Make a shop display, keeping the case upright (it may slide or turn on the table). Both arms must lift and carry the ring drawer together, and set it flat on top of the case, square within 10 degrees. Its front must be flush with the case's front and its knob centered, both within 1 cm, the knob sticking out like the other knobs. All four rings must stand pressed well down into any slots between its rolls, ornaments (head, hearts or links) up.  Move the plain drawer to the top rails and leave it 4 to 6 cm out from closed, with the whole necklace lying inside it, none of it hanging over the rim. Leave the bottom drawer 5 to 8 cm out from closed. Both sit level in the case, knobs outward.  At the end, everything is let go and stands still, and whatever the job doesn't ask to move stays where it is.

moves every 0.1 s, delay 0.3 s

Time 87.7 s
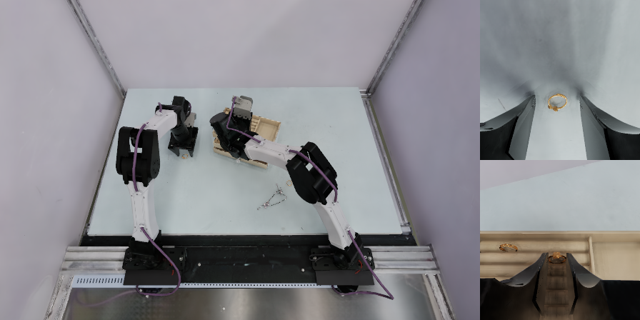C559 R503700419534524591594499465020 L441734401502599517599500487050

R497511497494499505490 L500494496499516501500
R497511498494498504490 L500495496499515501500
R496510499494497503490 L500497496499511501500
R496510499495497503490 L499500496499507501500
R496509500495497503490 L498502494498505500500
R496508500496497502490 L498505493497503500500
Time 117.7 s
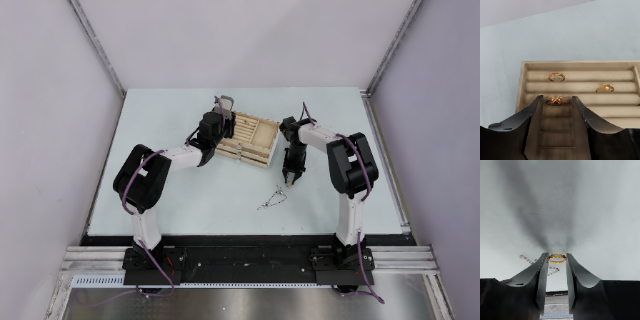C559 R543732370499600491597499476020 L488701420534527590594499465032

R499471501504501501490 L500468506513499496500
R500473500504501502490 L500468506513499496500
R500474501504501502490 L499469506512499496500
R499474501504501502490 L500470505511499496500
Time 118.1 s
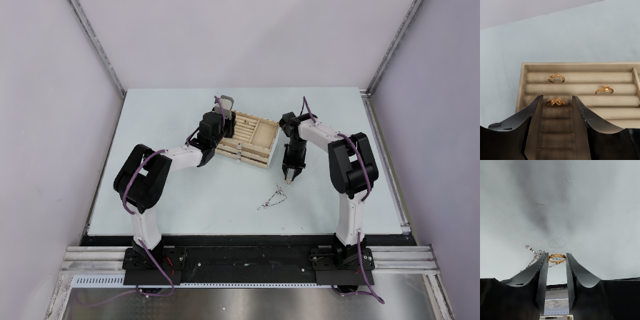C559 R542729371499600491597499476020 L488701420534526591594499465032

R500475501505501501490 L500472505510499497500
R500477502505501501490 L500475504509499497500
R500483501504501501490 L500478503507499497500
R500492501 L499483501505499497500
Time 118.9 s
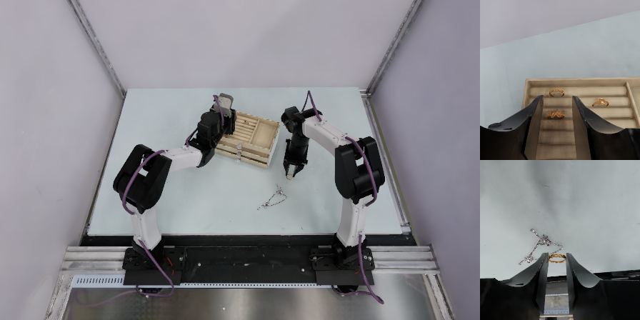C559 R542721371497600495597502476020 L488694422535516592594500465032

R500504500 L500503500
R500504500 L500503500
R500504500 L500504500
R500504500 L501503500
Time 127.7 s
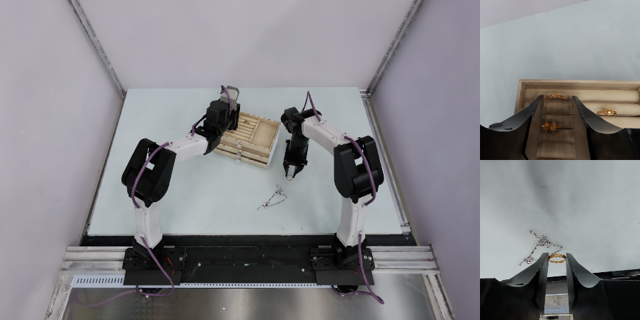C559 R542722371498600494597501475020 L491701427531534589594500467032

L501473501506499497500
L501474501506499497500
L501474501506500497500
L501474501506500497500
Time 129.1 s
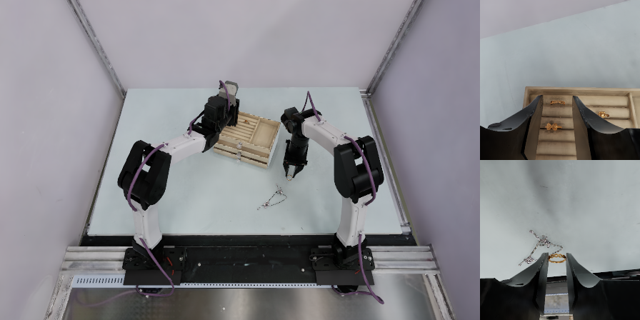C559 R542722371498600494597501475020 L490694427532531590594499467032

L501504500
L500505500
L500505500
L500505500
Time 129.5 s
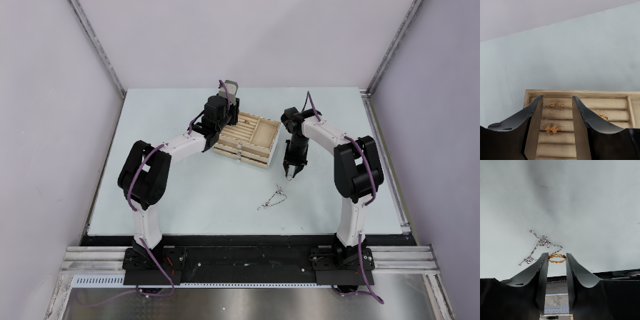C559 R542722371498600494597501475020 L490693427532530590594499467032

L503502508506500499474
L506498517512501497474
L506502515511501497483
L502508509506501500500
L499511502501501501500
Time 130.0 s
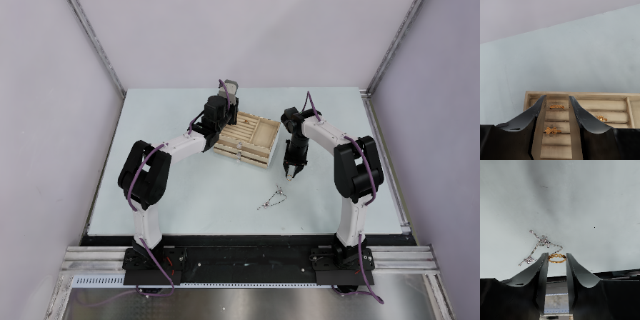C559 R542722371498600494597501475020 L491692428532527591594499467014

L497512498498501502500
L496518496495501503500
L495522495494501504500
L495525494492501505500
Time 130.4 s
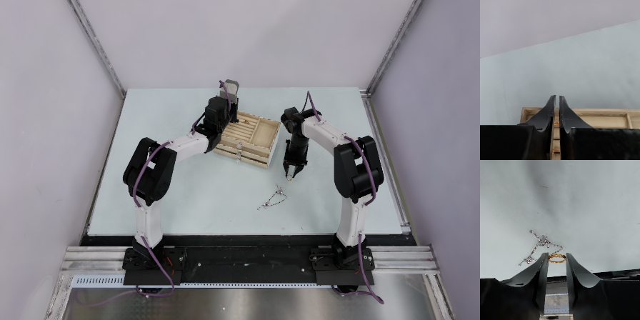C559 R542722371498600494597501475020 L493691432533519592594499466003

L494528493491500505500
L494530492490500506500
L494529492490501505500
L494527492491501505500
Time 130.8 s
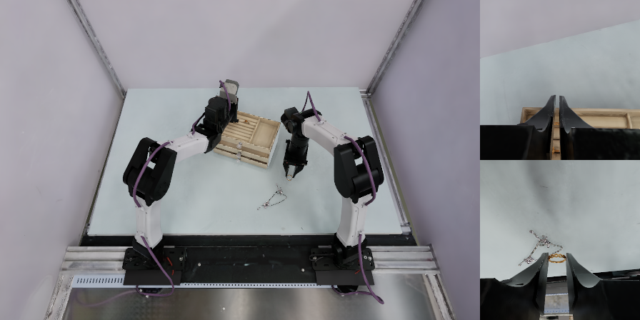C559 R542722371498600494597501475020 L493692431533520592594499466003

L495525493492501504500
L495522494493500504500
L495521494494500503500
L495520495494500503500
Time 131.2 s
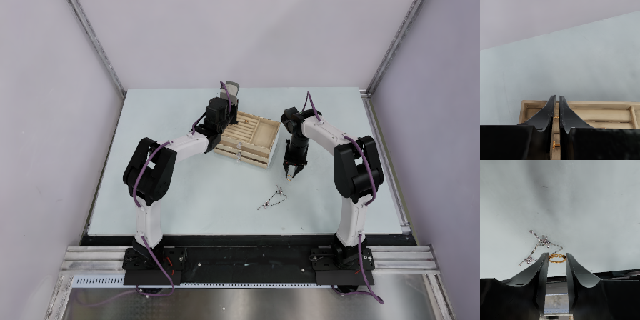C559 R542722371498600494597501475020 L492695431533524591594499467003

L496519495494501503500
L496519495494501503500
L497516496495501502500
L498513496497501501500
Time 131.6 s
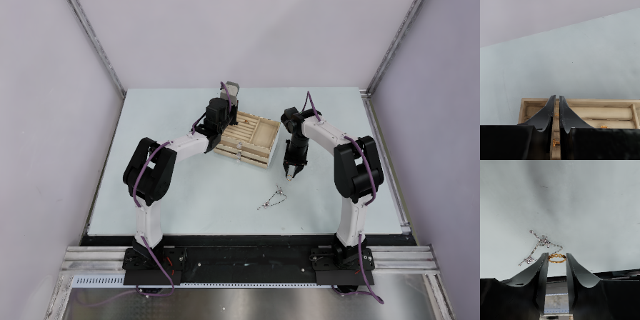C559 R542722371498600494597501475020 L492696430532526591594500467003

L500510497
L501505498
L501503499
L501503499
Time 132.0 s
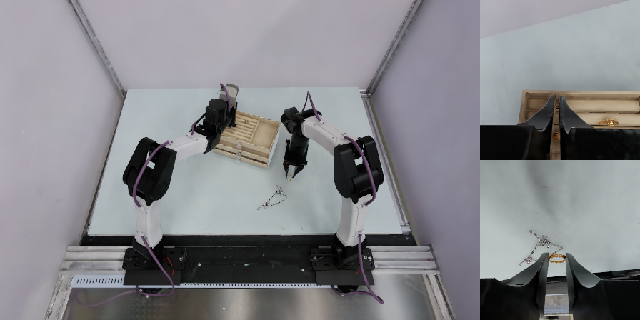C559 R542722371498600494597501475020 L491699429532530590594500467003

L501503499
L501503499
L501503499
L501502499
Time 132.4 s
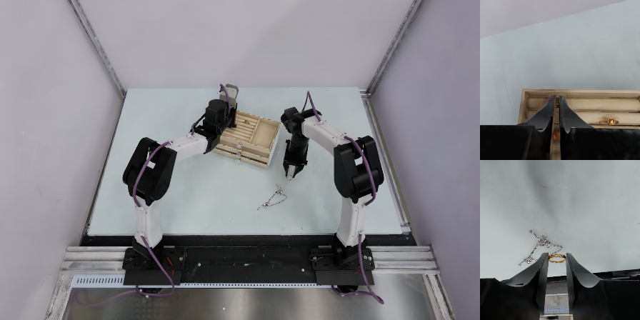C559 R542722371498600494597501475020 L491699429532529590594500466003

L501503499
L501502499
L501502499
L501502499
R506481486494500498490 L502489504505500499500
R511463472487500495490 L504475509511500496500
R510441484493502494490 L503480508509500497500
R507427498499504493490 L501485505507500499500
R503419517516506490490 L500466504506499499500
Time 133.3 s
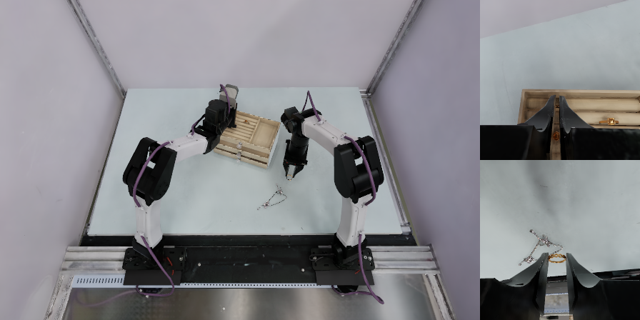C559 R542720371498600493597500475020 L491699429532529590594500466003

R500416527527509487490 L499447504506498499500
R492422529538510485490 L485456489497496502500
R487422532547510485490 L469466474489494505500
R484429533552511485490 L449467453483490507500
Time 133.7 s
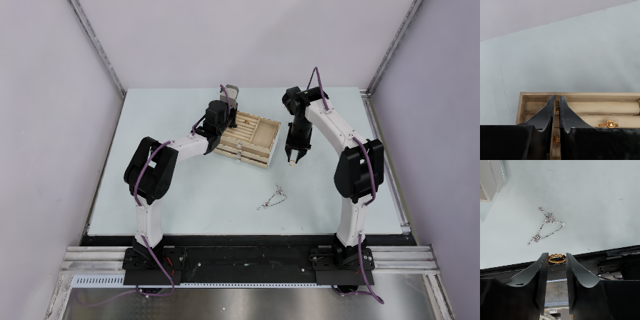C559 R542699376502600502596499473020 L491699430533528590594500466003

R482433539556512486490 L435470440478488508500
R479442544558513487490 L426479433475486508509
R477447547559514488490 L423485430473485508509
R474461542555513488490 L423494429472485508517
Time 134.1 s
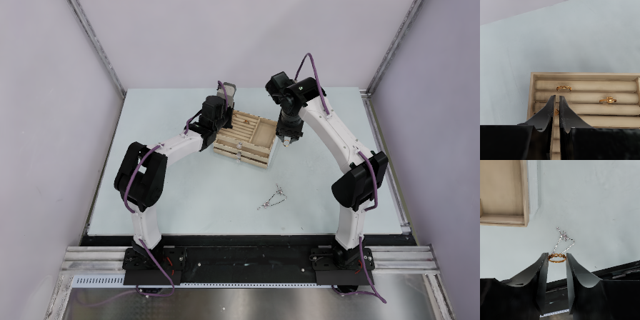C559 R534679383515590541596498471020 L485696422530542586594501467003

R473470537552512488490 L425499428470486508511
R475478533546511490490 L427501429471487506518
R478482529541510491490 L430499430473488505511
R484488525533509493490 L434494442479489502515
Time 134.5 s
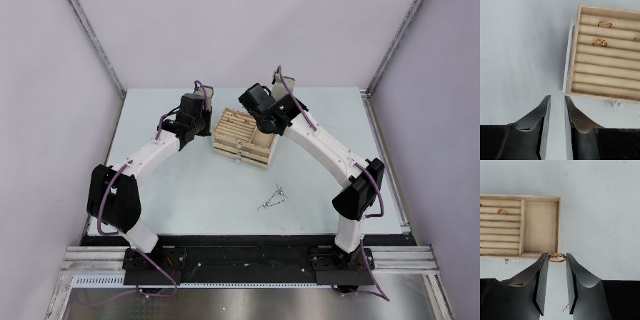C559 R523670392526559577595500468020 L464692403516564575598500479018

R487497520526508494490 L438490452485490501508
R481511526517507495490 L448492460492491501506
R472525533511506495490 L456497464496494501500
R464537538507504497490 L474498473499497502500
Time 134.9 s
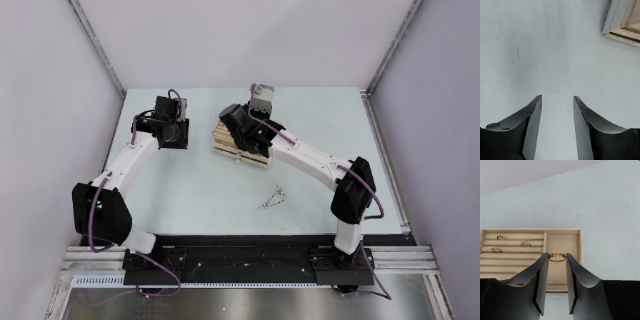C559 R515670398533528590594501466020 L442695385504583555600500493037

R461538540506503500490 L485495483
R474528528506503503490 L494491495504501502500
R486519517507503504490 L496490499504501501500
R497517505505502502490 L497487501505501501500
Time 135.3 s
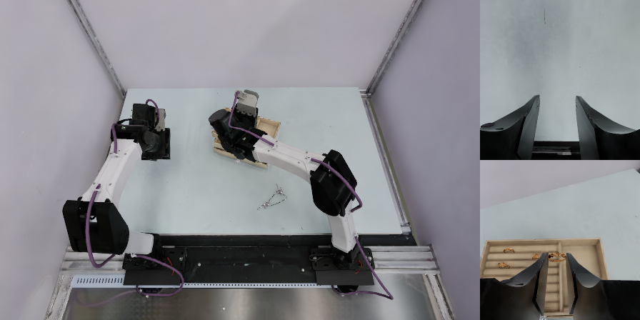C559 R506680408537518591593498463020 L430697375500588547600499502040

R502519501503503500490 L497486502506501501500
R505520499501503498490 L496486502506501502500
R505517499500503498490 L496486502506500502500
R505513500 L496487502505500502500
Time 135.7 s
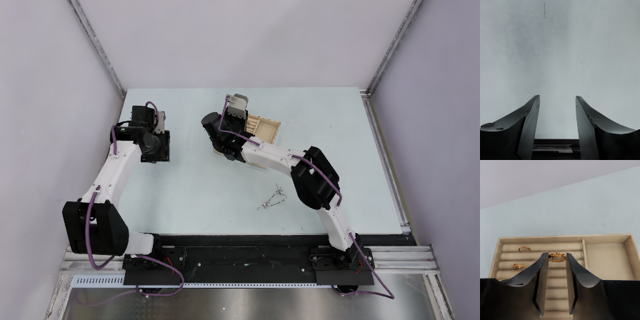C559 R500687413537516592593501463020 L430698374500589546600499501040

R505511500 L496490502504500502500
R505511499 L497494502
R504511499 L498496503
R504510499 L499497503
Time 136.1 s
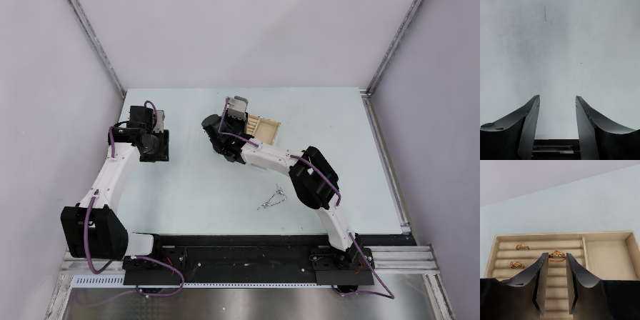C559 R500689413537516592593500462020 L430696373501587549600499500040

R502508500 L499497503
R501503500 L499497503
L499497503
R500498500 L499497503
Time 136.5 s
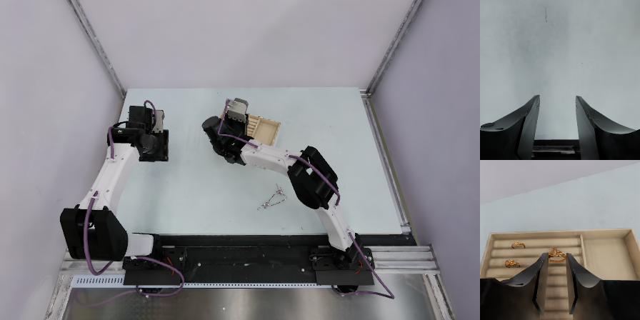C559 R501692412539516591592499461020 L429696373500587549600500500040

L499498502
hold
hold
hold
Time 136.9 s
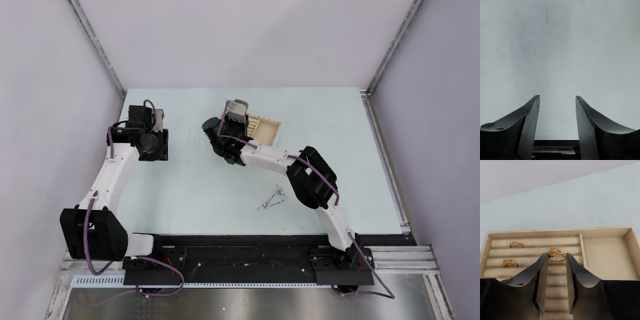C559 R501693413539515591592499460020 L429695374500587550600500500040

R500506500498499501490
R500512499496498502490
R499515498495497502490
R498518497493496502490
R497518497492495501490
